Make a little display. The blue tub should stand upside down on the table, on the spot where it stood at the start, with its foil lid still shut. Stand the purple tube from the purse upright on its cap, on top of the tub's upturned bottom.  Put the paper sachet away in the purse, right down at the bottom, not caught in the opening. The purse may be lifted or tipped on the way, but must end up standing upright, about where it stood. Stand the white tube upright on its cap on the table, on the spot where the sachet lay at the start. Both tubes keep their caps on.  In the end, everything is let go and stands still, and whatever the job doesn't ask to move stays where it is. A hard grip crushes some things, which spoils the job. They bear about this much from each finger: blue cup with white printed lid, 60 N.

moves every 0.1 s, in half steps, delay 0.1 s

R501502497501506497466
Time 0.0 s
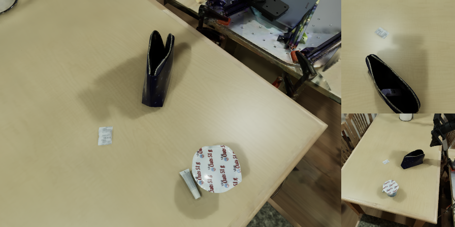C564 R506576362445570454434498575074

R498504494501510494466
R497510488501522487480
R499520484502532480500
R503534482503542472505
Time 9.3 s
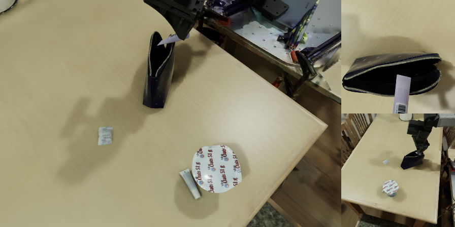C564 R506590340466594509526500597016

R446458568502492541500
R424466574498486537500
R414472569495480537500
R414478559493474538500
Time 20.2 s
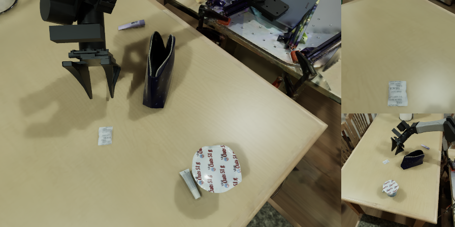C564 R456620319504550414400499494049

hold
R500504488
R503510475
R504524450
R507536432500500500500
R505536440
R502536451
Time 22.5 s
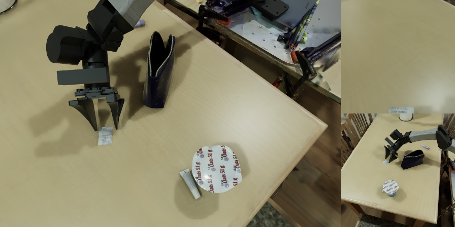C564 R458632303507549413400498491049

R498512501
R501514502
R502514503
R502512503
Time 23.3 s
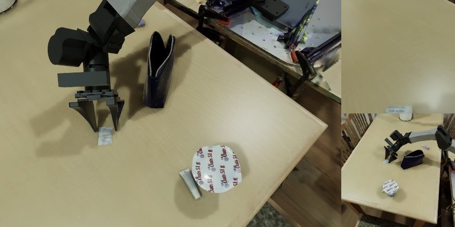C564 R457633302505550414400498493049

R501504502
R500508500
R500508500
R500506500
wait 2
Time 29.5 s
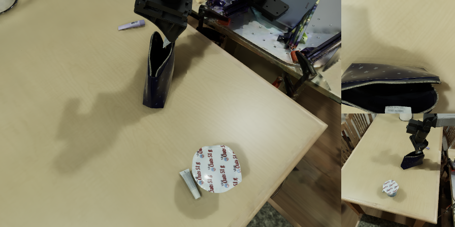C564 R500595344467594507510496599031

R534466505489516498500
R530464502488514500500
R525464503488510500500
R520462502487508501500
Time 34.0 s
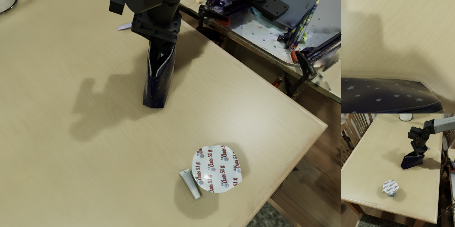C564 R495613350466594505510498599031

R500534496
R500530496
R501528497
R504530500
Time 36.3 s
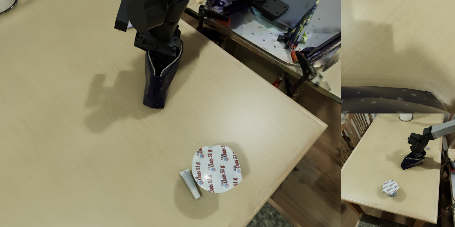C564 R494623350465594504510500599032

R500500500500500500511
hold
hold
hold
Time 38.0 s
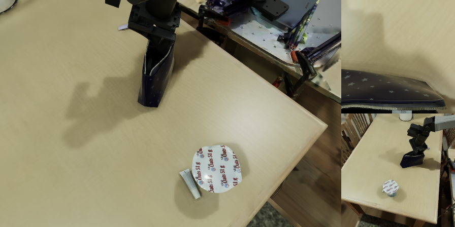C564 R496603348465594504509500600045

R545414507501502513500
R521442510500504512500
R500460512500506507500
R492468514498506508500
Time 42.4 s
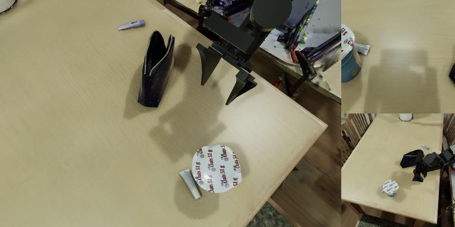C564 R524617317446561442430506571075

R518506424467452530500
R512490438471462525500
R510480441470466524500
R510476444471470521500
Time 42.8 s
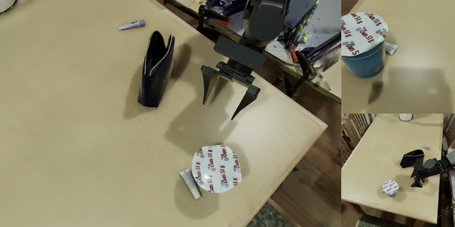C564 R527624310455550426415503553075

R511484450474472519500
R510492463480476517500
R510490470482480513500
R506486472482482513500
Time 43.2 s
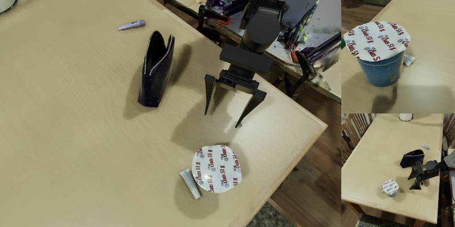C564 R529626305462541417409501542075

R507486474481482512500
R507490477483484511500
R508494479485484510500
R503490482488488508500
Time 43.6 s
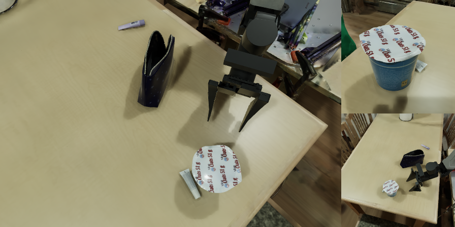C564 R530627302467536413406500535075

R499484487490492506500
R496480490492498505500
R493482493492500505500
R494484494493500504500
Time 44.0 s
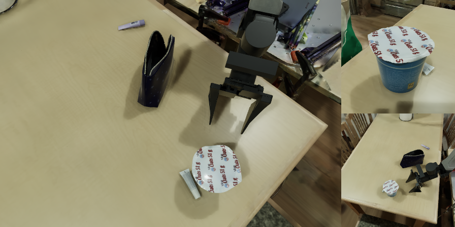C564 R531627301470534411405499531075

R494486494493500504500
R495490496
R496494498
R498498501
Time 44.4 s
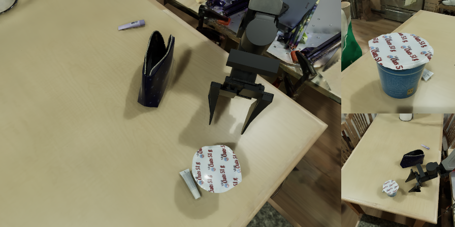C564 R531625300470531410405499531075

hold
R499504503
hold
hold
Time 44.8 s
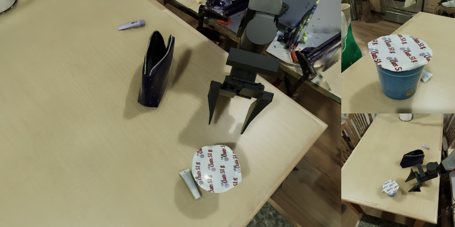C564 R530625300470530410405498531075

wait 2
R498510489
R493518478
R485530455496500500500
R479526433489500502500
R480508439488500503500
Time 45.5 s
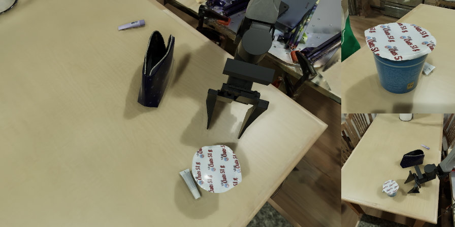C564 R530632298470533411405498531075

R480492439486500504500
R500500500500500500500
R500500500
R507504522
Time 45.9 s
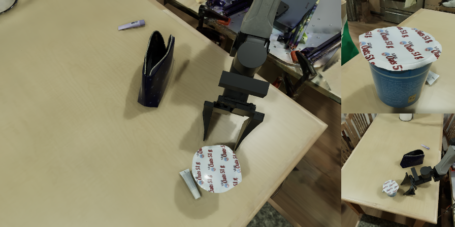C564 R528633294470529409405499532074

R504500510
R503502508
R503502508
R497498492503500501500
R493496478500500500500
R487498461497500502500
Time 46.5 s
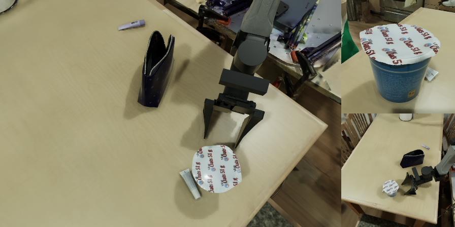C564 R528633294470529409405499532074

R483498447
R487502456
R487504465498500501500
R490506469497500502500
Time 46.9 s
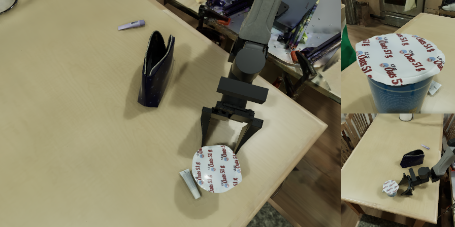C564 R526633288469527409405499531074

R489506467
R492504472
R494502475
R492502477497500499500
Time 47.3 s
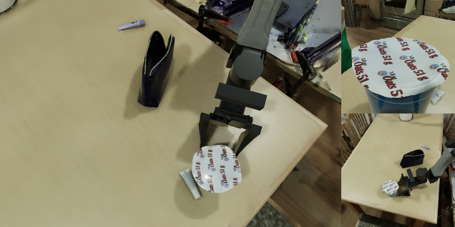C564 R525633285469525408405498531074

R493502474
R493504474496500500500
R492504477
R495502482
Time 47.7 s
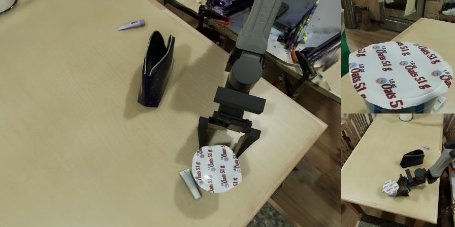C564 R524633282469523408405498531074

R496502486
R498502489
R498502489
R498502489
R498502489
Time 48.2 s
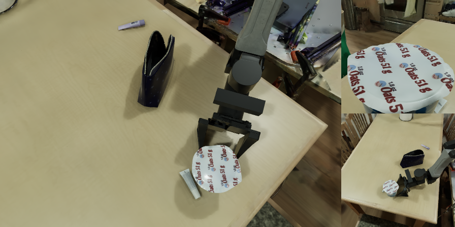C564 R524633281469523408405498531074

R497502492
R501504497
hold
hold
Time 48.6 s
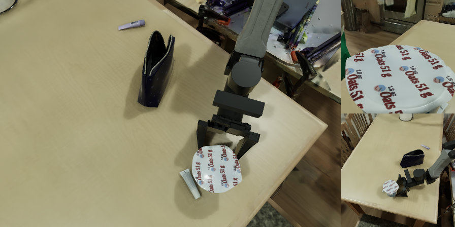C564 R523633280469523408405499531074

hold
R500502500502502499485
R500502500502502499485
R501504502502500499495
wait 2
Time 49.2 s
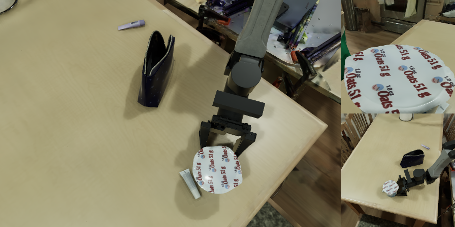C564 R523633280469523408405499531061

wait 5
R500502500500500500514
R500504500502500499514
R500502500502500499509
hold
R500502496
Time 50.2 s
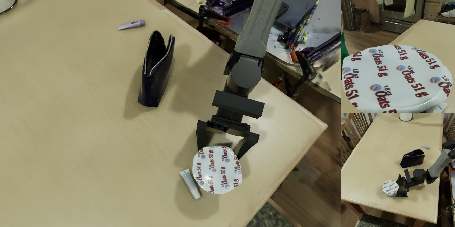C564 R523633280469523408405499532075

R498502489
R496502486
R494500483
R495500489
R497500492
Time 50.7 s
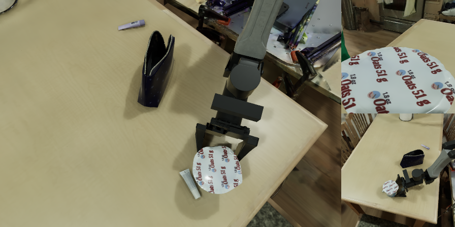C564 R522634278469524408405499532075

hold
hold
R501500497499500503485
R501500497499500503485
R499502498499500503492
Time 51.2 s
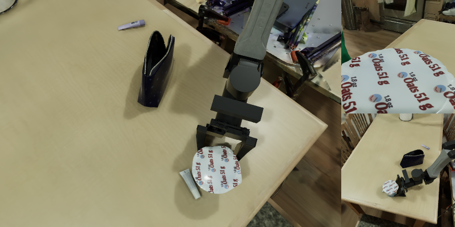C564 R522633278469524408405499532067

R497502499498500501493
R497502499498500501493
R500500500498500501493
hold
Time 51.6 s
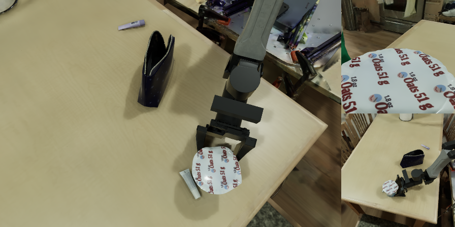C564 R522633277469523408405499532067

hold
hold
hold
R499484503
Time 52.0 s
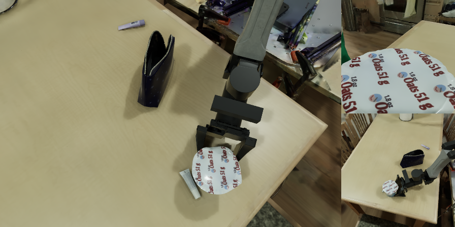C564 R522633277469523408405499532067

R499468503
R505442508507506496490
R513418513512512490490
R518406521519520481504
R525400524518528477500
R526406526520532471500
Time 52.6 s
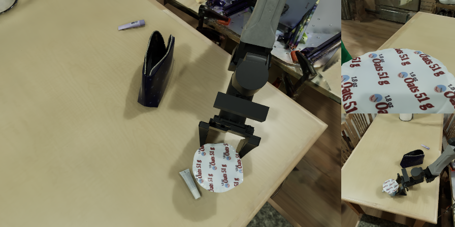C564 R525627281465536413407501537066

R523416528521536470500
R519424530523538469500
R520428535525540468500
R522434538525540468500
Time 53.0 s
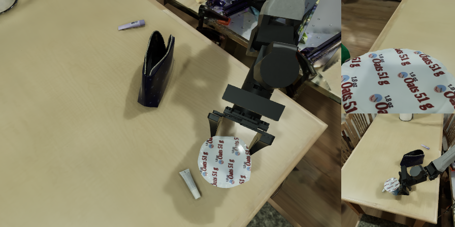C564 R529621284460554426414506551066

R523436540524540466500
R525438543522540467500
R527440542522540467500
R528444541522540467500
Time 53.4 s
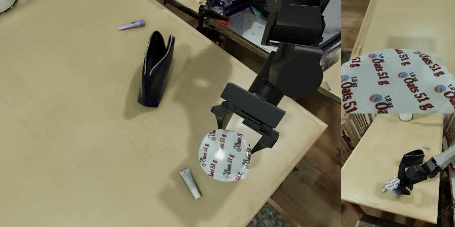C564 R533617288458570442425510566066

R530452540522538467500
R531470542525538465500
R533490548529538463500
R535498551530538462500
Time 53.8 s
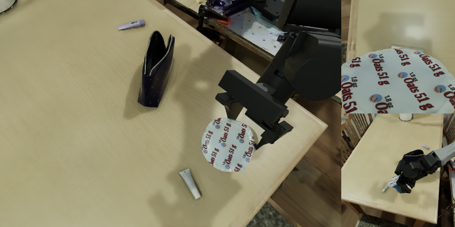C564 R536611291461582457439512578066

R539494551529536460500
R541490545526536460500
R541486543522536460500
R541492543522538460500
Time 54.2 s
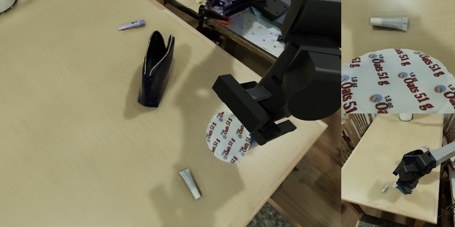C564 R542613296472593476453508588066

R537496543524538459500
R534502538524538459500
R532506536523536462500
R532508532519532467500
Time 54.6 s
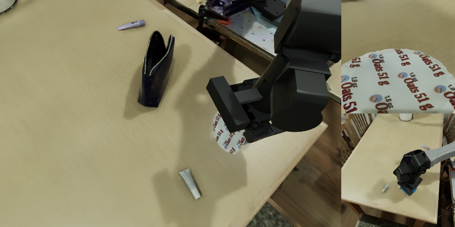C564 R546616301486599494469502595066

R527506523513526473500
R521502510507520477500
R512498497499516484500
R504496491494512490500
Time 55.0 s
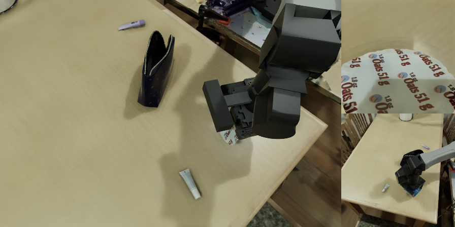C564 R550621306498600505477495597066

R501494487491510494500
R499498487492508495500
R499500487491506496500
R496498483491506496500
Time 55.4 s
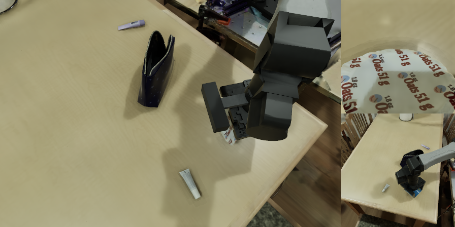C564 R551622306501600506478495597066

R495498484492506498500
R495490484490506499500
R494488483490506499500
R495488484490506499500
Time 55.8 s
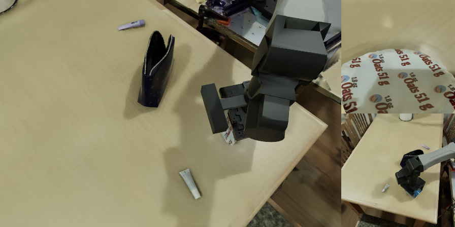C564 R551623307502600506479494598066

R494488483490506499500
R495490484491506501500
R497490488491504501500
R498490489494502502500
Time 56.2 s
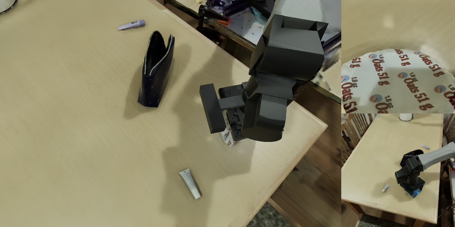C564 R551623306503600505481496598066

R498490489494502502500
R499490491494500502500
R499490491
R498492494
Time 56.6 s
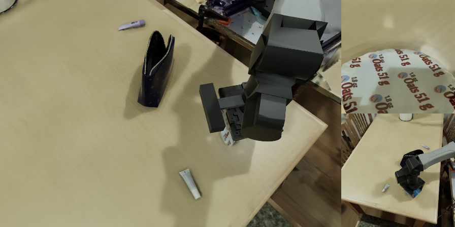C564 R550623305503600503481497598066

R499492498
R500492504
R502492506
R504492510
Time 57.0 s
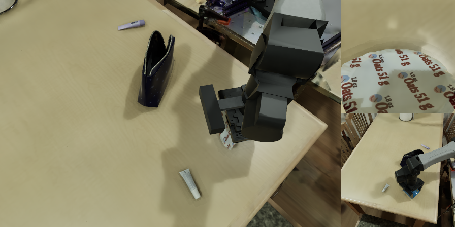C564 R550623304502600500482500598066

R502492511
R504494510
R504496510
R503500508
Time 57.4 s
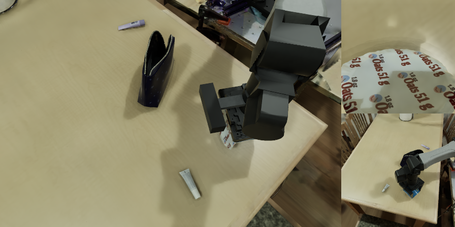C564 R550622304502600500482501598066

R503502508
R500502504
hold
hold
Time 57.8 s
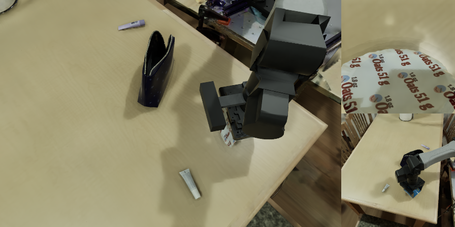C564 R550622305502600502482499598066

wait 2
R499502498500500500514
R499502498500500500509
R499502498501500502507
hold
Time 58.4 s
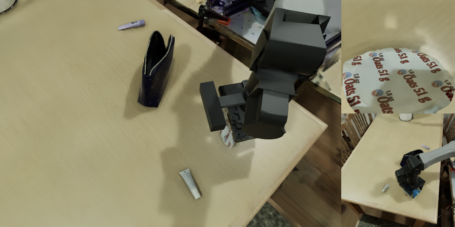C564 R550622305502600502481499598076

hold
R500504496
R500504496
R499506498
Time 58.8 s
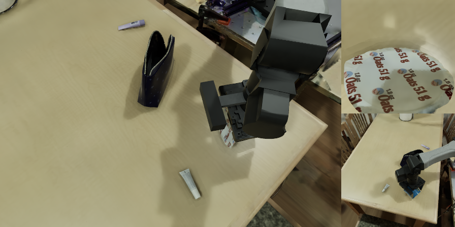C564 R550621305502600501481499598075

R500508500
R505494504
R509476504
R503450508497492502500
